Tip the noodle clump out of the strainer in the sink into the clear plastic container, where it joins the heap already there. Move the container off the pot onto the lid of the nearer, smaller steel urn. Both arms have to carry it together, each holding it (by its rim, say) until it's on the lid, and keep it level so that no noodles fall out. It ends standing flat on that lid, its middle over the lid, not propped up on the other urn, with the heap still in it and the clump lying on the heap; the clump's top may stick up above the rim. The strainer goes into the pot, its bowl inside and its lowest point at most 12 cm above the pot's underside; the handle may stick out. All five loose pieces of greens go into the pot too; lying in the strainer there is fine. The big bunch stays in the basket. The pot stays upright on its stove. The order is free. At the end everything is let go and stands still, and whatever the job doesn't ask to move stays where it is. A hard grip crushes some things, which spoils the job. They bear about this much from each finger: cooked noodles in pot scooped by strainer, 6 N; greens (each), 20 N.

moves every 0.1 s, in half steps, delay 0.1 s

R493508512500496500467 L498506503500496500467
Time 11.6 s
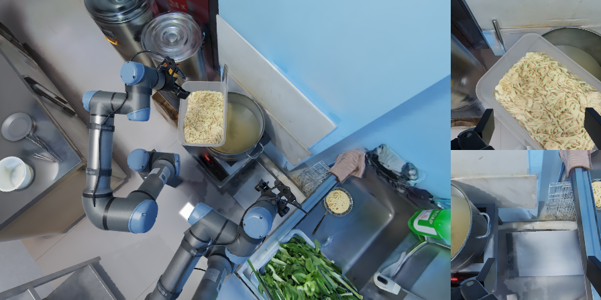C576 R549730268537586535567502426088 L452730384538586533565500424087

R484516523503494499467 L496514507500494500467
R469530549504486498469 L493526512497488501468
R460538562506482497484 L491532516497486501483
R444552585507474495500 L487544523496480502500
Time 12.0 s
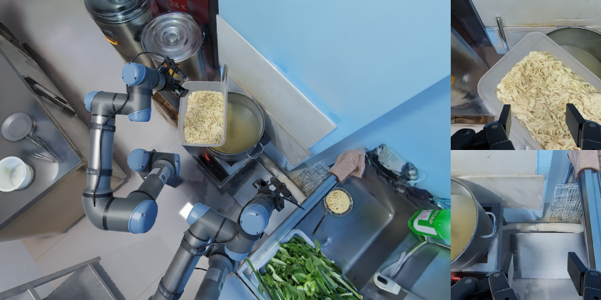C576 R545734275535585539573502431055 L451734386535587535570500429054

R437562597509472496500 L485552526496476502500
R428568609507470495500 L481564533494468503500
R430568610509470496500 L479572536495466501500
R428570609508470493500 L477580540494462503500
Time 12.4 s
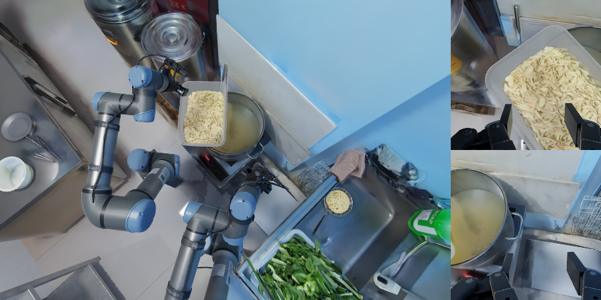C576 R532746294529582550584503446055 L447745392527588538582499443054

R430570610510468494500 L477580540494462503500
R428570609508468493500 L477580540494462503500
R429570611509468496500 L477582540494462503500
R427572610507468495500 L478580538494462503500
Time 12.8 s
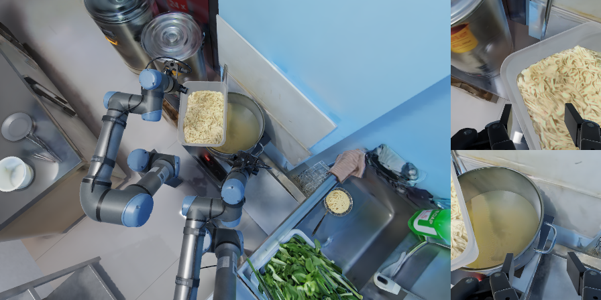C576 R520758314521577560593503464055 L443759399516590540593499464054

R428572609507468495500 L478578538492462502500
R427570606507468495500 L478570534495468501500
R429570607509470496500 L482564531495470501500
R436562595507474495500 L486550524496478502500
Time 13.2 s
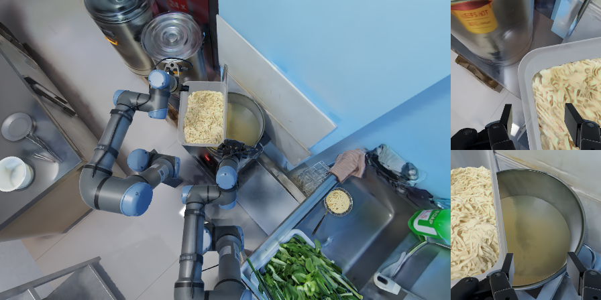C576 R507771334510573567599502483055 L439772406506592539599499485054

R446554582506476497500 L488542521496480502500
R460538558504482498500 L490530513497486501500
R471528543504486498500 L494524510498488499500
R485512522501494498500 L497514505
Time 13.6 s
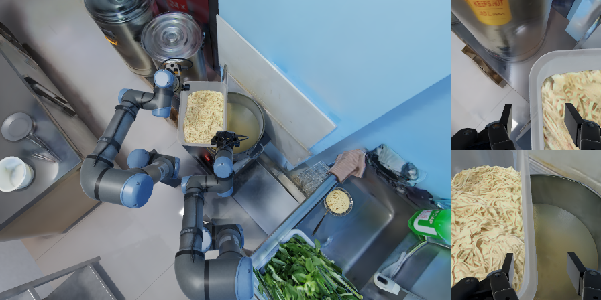C576 R499779346503571570600500495055 L437778409502593537600500495054

R492504509 L498508503
hold
hold
hold
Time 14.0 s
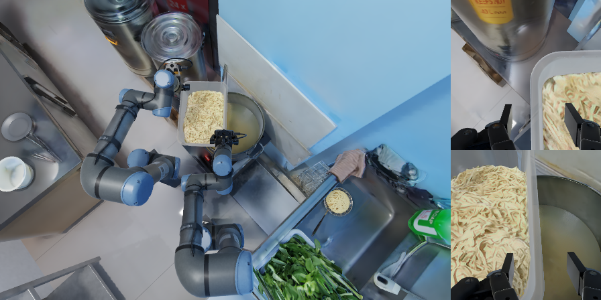C576 R498780347503571570600500497055 L437779409502593537600500496054

R501512503 L500516500
R500526504 L498530499
R500548507 L497552501
R501558510 L498562503
R501562514 L500564507
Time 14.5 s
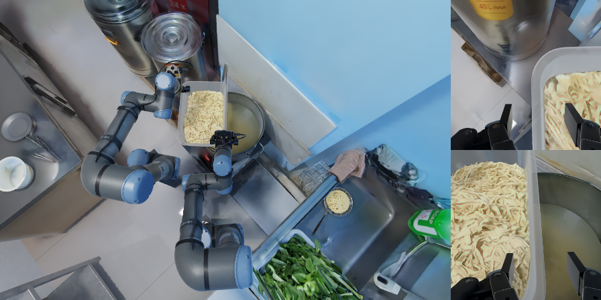C576 R498787348503571571600500497055 L437787410502593537600500497054

R502556517 L500558507
R500546516 L500548507
R501538514 L500542507
R500522507500500500460 L501524505499500502460
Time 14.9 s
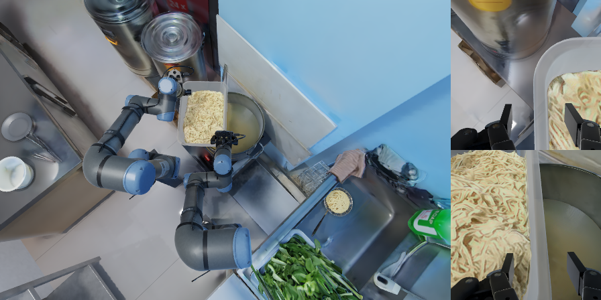C576 R498795351503571571600500497055 L437797411502593537600500497054

R501510503500500500460 L501510503499500502460
R501502498500500500460 L500500500500500500460
R500502500500500500462 L500498500500500500461
R500502500500500500476 L500498500500500500476
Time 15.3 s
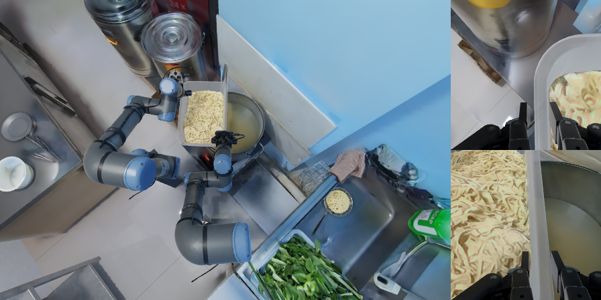C576 R498796352502571571600500497016 L437798411501593537600500497016

R502502501500500500484 L500498500502500501484
R503500499500500500484 L500498500502500501484
R503500499500500500484 L500498500500500500484
hold
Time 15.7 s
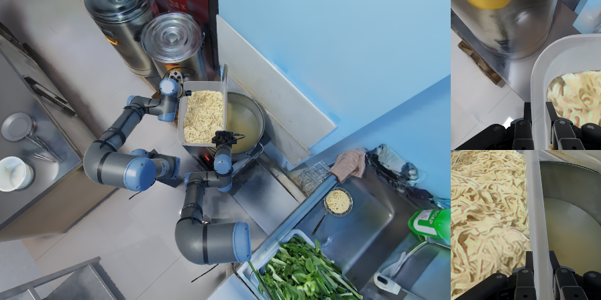C576 R498796352502571571600500497016 L437798411501593537600501497016

hold
hold
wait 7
R501490503 L498488503
R500478504 L497478505
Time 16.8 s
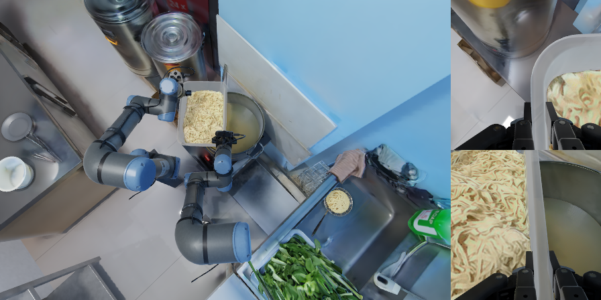C576 R498796352502571571600500497016 L437798411501593537600500497016

R498454508 L497454510
R497436512 L495438513
R494412518 L494414518
R495402520503498499490 L492404518
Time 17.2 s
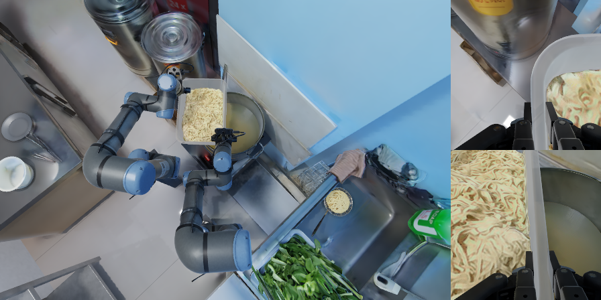C576 R497788353502571570600500497016 L436789412501593536600500497016

R494388522 L491392523503498499490
R493388524 L490390522
R490386533 L486390531
R486390545502498501490 L480394539502496501490
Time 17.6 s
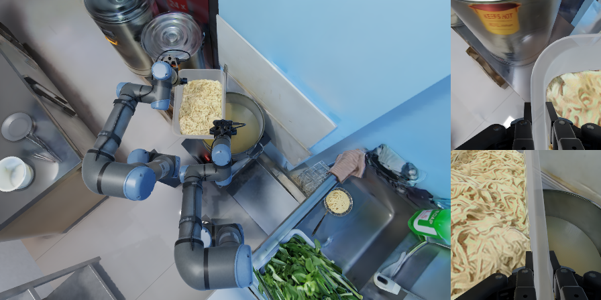C576 R496769357502571570600500498016 L434769416501593537600500497016

R481404565502494501490 L470408556500494500490
R476414581502492501490 L463420569500492500490
R469440602503492499490 L456446585500492500490
R468456611503492499490 L452462592502492501490
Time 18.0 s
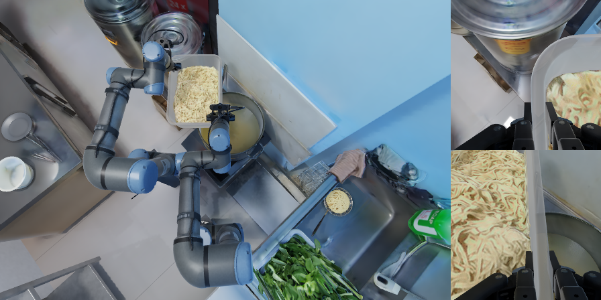C576 R492754371499571570600500502016 L428754428499593537600500501016

R463478620503492499490 L446482598500492500490
R462486621502490501490 L447490601501492498490
R461494623500492500490 L446498602500492500490
R462494621500490500490 L446498602500490500490
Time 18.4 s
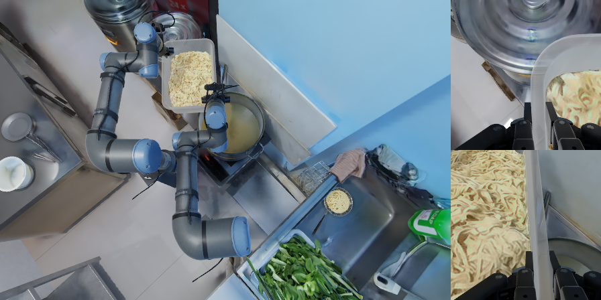C576 R485752393495571570600500507016 L418753446497593537600500507016

R461494623501490498490 L446496602500490500490
R461494623503490499490 L446496602501490498490
R463496624502492501490 L446498602501490498490
R461494623502492501490 L446496602502492501490
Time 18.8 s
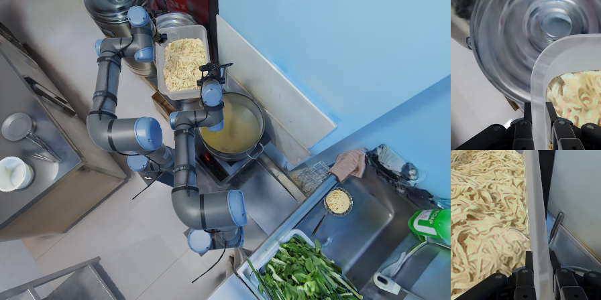C576 R478752415491571570599500513016 L409752464495593537599500513016

R461494623500490500490 L447498601502490501490
R461492623501490498490 L445498600500490500490
R461494623502490501490 L445498600500490500490
R460496622502490501490 L446498602500492500490
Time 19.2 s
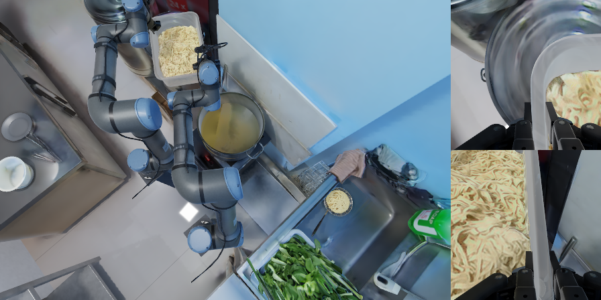C576 R471751438487571569598500519016 L399752483493593536598500519016

R463494617502492501490 L449498597500492500490
R465494613501492498490 L450498591500490500490
R470502596501494498490 L458506577500492500490
R475512580502494501490 L463514564500494500490
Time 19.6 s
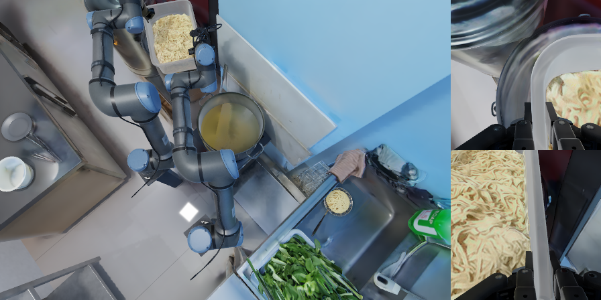C576 R465752459484571568597500524017 L390753499491593536597501524016

R484526548 L476530542
R490532533502496501490 L485536526503496499490
R499530513 L494538510
R499524509 L494530506
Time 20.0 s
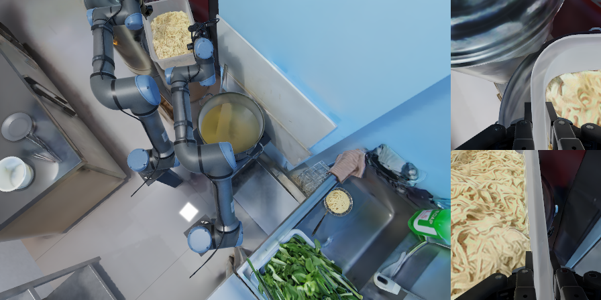C576 R463758466482571568597500526017 L387759505490593536597500526015

R499508502 L498516503
L499508502
L500504500
hold
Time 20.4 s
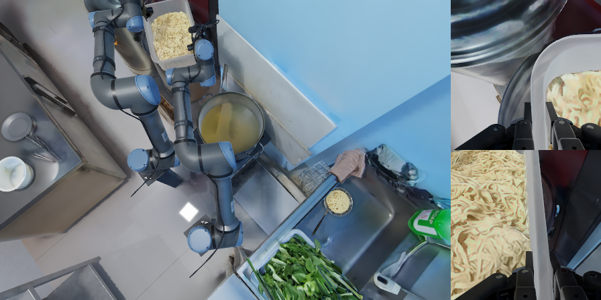C576 R462759466481570569596500526016 L387760505490592537597500526016

hold
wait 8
R501502498500502500534 L500500500498500499534
R503502499500502500534 L500500500498500499534
R503502499498500499534 L500500500500500500534
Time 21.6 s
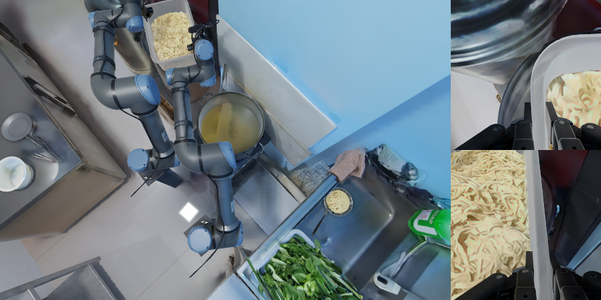C576 R463760466482570569597500526026 L387761505491593536597500526024

R500498500500500500524 L500500500502500501525
R500502500500500500512 L498500499500500500513
R500504500 L501496498
R498494499 L500496500
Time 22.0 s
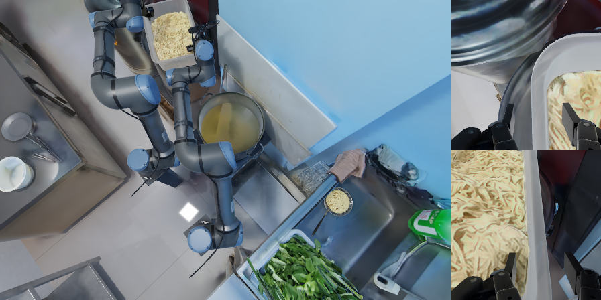C576 R463760466482571569597500526050 L387761505491593536597500526050

R498496499
R498496499
hold
hold
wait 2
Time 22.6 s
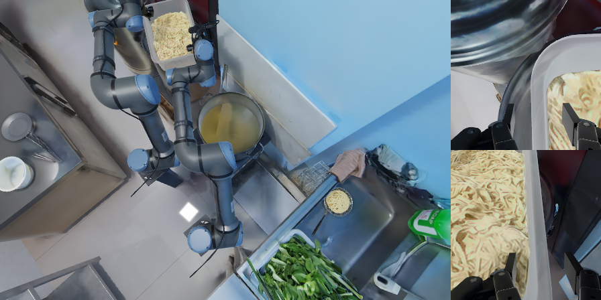C576 R463759466482571569597500526050 L387761505490593536597500526050

R500486496 L501484498
R502472492 L502470497
R507440481 L502436492
R508418474 L504414489
R520406454500504500490 L493398480504508500500
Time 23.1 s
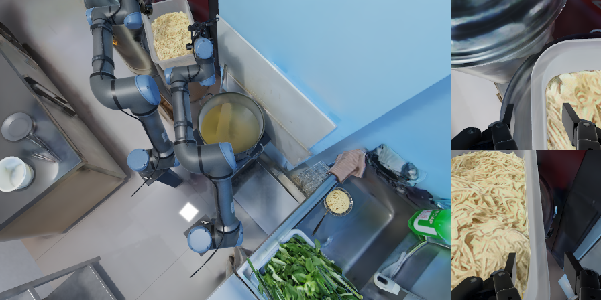C576 R463751463482571568597500526050 L387752504491593536597500526050

R530410439497508501490 L484400472507514500500
R555440409495516501491 L460416454515530495500
R572466391495522501500 L443434442518540492500
R590494367495530501500 L428452433522548490500
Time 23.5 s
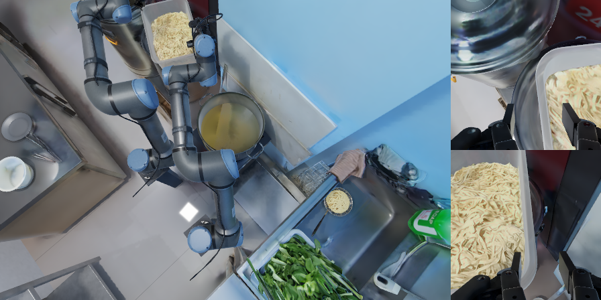C576 R471739448487572568598501518040 L381736497499590544599496510050

R597498360495534501500 L427456435523550492500
R601504353492534502500 L425460434524550491500
R601504353492534502500 L426458432524552491500
R599504352492534502500 L426460432522550490500
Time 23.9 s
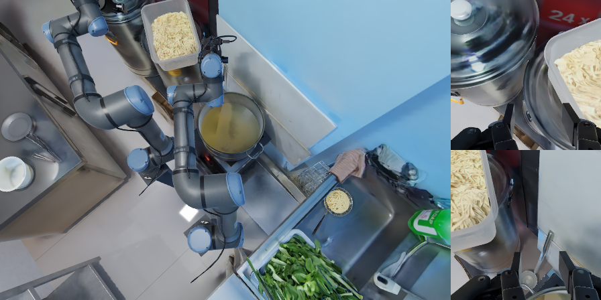C576 R489739422501575566600502497040 L367728485520582553597491477050

R599504352495534501500 L426460432524550491500
R598506354495534501500 L426460432524550491500
R599506352494534503500 L426460432524552491500
R598506354492534502500 L426456432524552491500
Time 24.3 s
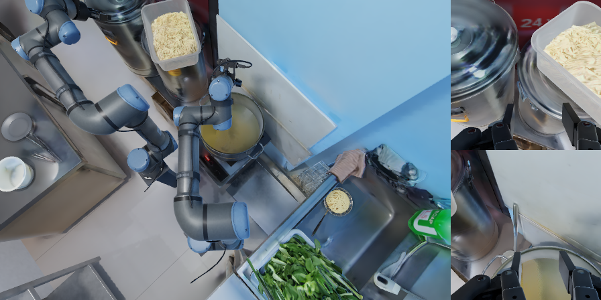C576 R506739395514578561597502476040 L354720472543572555584491446050

R599508352492534502500 L425460434524550491500
R599512352492532502500 L429462436524548491500
R599514352494530503500 L431466439521546491500
R598520351494528503500 L446474453517536494500
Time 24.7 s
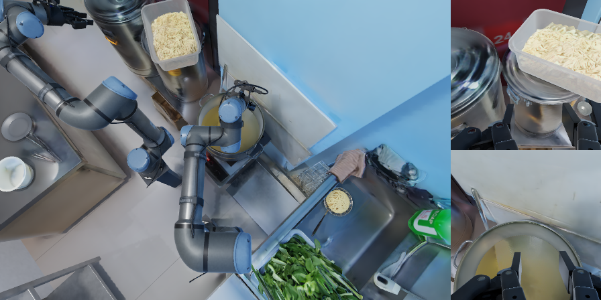C576 R524741367524581554590502457040 L341713460563561548562497422050

R598522351494528503500 L460480465512526495500
R598524351492526502500 L479492484505512499500
R597526353492524502500 L490498494
R595532352494522503500
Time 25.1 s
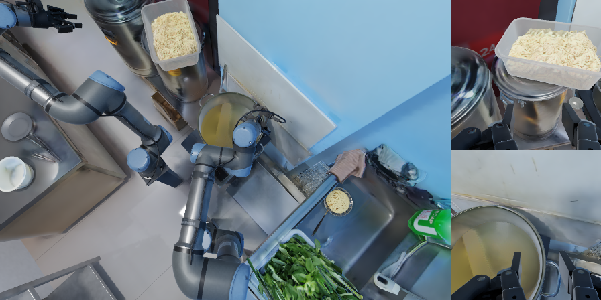C576 R542745340531583546582501442040 L335710455569558543553500415050

R594534353495520504500
R594538353495518504500
R593538355494518503500
R593544355495516504500
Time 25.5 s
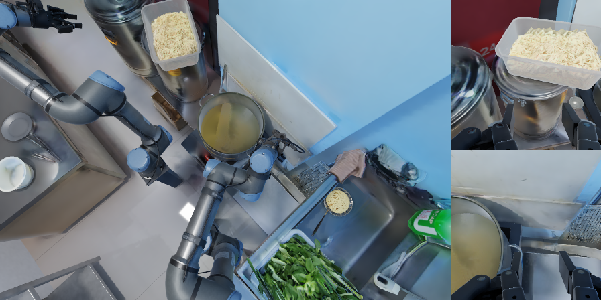C576 R559751313534586539574501433040 L335711455569558543553500415050

R592544357495516504500
R592550357494512506500
R592550357494512506500
R592554357496510507500
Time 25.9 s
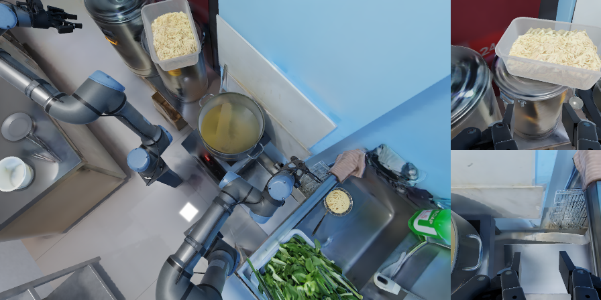C576 R576759287535588533568500427040 L335711455569558543553500415050

R589554357497510505500
R589556357495510504500
R589556357495510504500
R591558358494512506500
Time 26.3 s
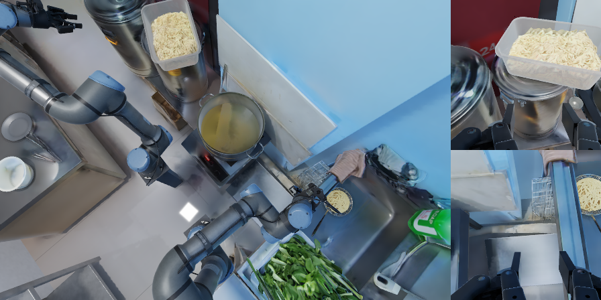C576 R592769261535589528563500422040 L335711455569558543553500415050

R593556359496510507500
R592568373497510505500
R592582385497508505500
R586604415498508503500
